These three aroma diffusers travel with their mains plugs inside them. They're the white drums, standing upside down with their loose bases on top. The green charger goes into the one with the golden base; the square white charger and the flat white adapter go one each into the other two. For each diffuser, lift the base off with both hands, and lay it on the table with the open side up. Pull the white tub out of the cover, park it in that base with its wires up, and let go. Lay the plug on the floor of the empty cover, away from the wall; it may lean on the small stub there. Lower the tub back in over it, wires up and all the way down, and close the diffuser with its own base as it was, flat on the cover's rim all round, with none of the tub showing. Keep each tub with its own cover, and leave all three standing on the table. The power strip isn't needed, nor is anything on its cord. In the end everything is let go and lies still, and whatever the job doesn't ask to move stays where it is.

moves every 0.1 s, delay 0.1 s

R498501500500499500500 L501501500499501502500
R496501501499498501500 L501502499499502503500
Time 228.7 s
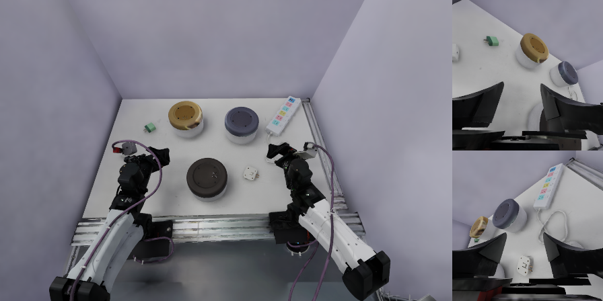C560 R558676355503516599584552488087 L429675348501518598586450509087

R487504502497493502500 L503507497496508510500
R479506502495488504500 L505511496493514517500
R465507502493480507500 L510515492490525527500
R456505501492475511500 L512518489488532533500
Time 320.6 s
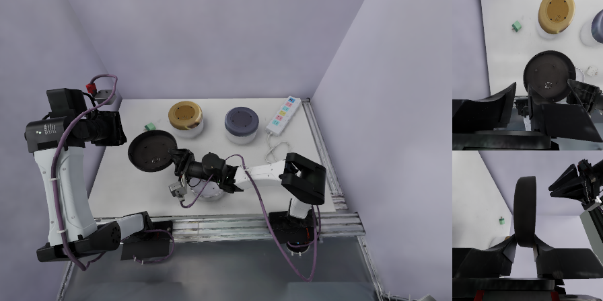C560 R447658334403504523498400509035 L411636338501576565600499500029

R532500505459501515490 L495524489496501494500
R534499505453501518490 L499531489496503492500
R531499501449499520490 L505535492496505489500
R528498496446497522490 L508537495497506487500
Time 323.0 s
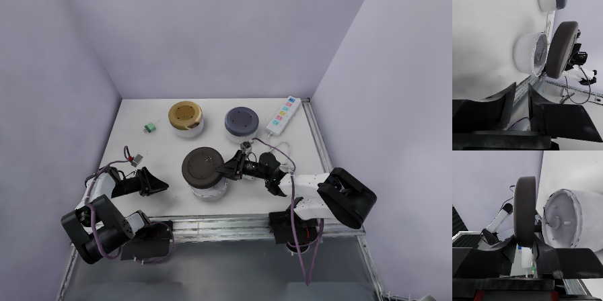C560 R491673327404509528511599505035 L439690317578543546548412501029

R504518496495498499490 L505498498501499494500
R503519497497498499490 L506498497501499494500
R503513498 L506498497500499494500
R502508499 L506498496500499494500
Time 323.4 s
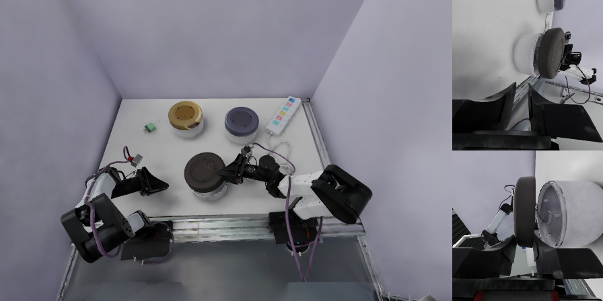C560 R493679325404513527513599497035 L439690317578542546547412500029

L505498497499499495500
R501498500503499502490 L503498498500499497500
L502499499
hold
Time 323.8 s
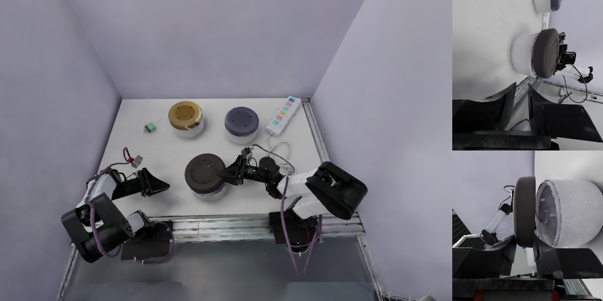C560 R493681325404512527512599497035 L440690317579538547544410500029

hold
hold
hold
hold
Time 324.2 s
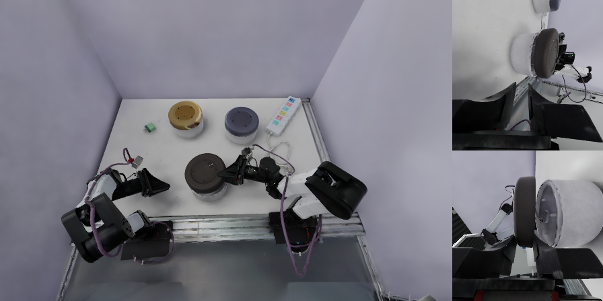C560 R493680325404511527511599498035 L441690316580538547543410500029

hold
hold
hold
hold
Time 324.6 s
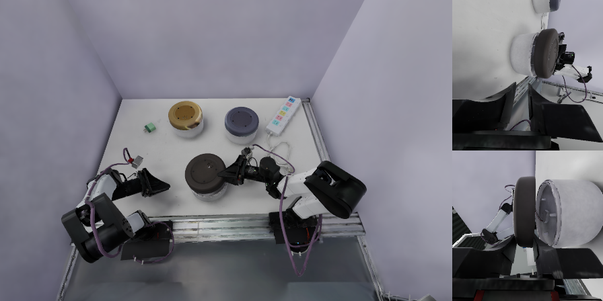C560 R493680325404511526511599498035 L441690316580538548543410500029

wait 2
R499502501
R499504501
R499505500502500500490
R499504500
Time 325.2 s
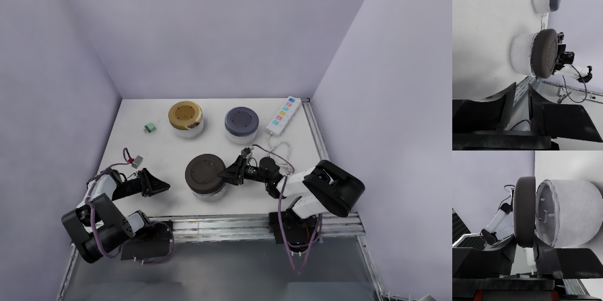C560 R493682325404512526512599498035 L441690316580538548543410500029

R499501499503500501490
R499499500
R500498499
R500498500
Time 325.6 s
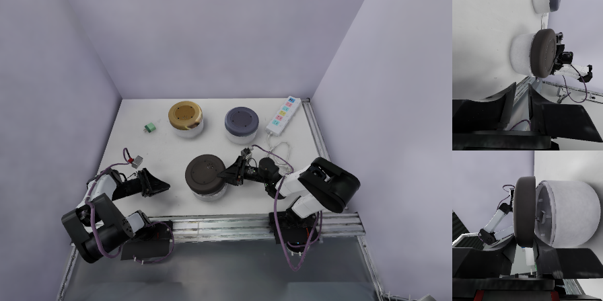C560 R493683325404511526512599499035 L441690316580538548543410500029

hold
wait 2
R500500499
R501500498
R501500498
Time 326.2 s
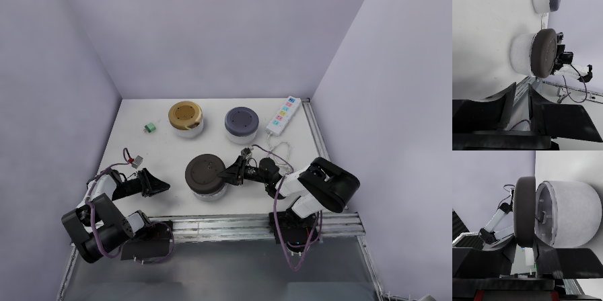C560 R493682325404511526511599500035 L441690316580538548543410500029

R501499498
R501498499
R501497500
R500497500
R500496500
R500497500
R500497500
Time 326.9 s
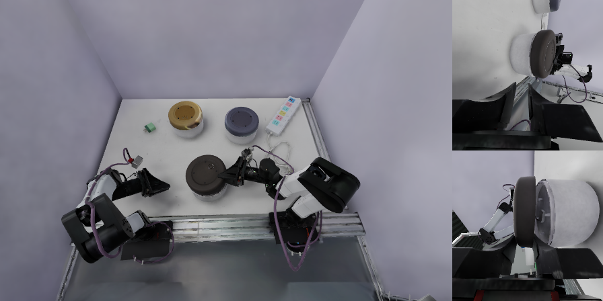C560 R494683324404511526511599500035 L441690316580538548543410500029

hold
hold
hold
hold
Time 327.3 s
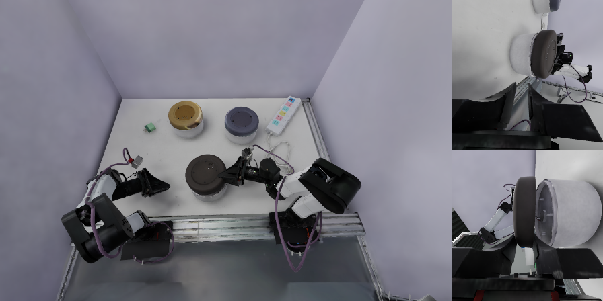C560 R494682324404510526511599500035 L441690316579538548543410500029

hold
R501502500
R501503499
R503506498498500498490
R504509496498500498490
R504509496498500498490
R503509496498500498490
R502506498
